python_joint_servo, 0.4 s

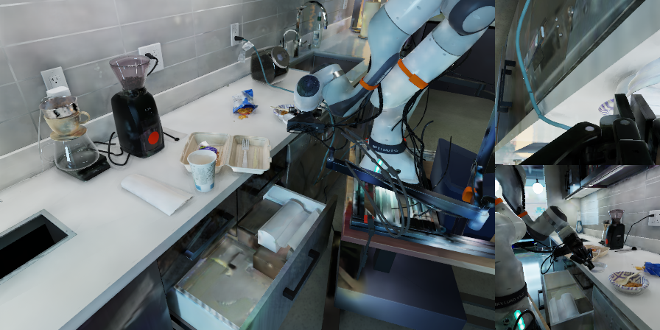R joints -35 -32 58 -168 -33 136 126, 318 -69 75, 9 -76 -65, 99 12 1, 4. Camera 173 1139 630, 26 -79 -56, -95 -31 0
arm.servo_j([-0.607, -0.561, 1.007, -2.935, -0.579, 2.365, 2.203])
arm.gripper.move(0.004)

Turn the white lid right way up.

arm.servo_j([-0.615, -0.558, 1.007, -2.930, -0.582, 2.365, 2.205])
arm.gripper.move(0.000)
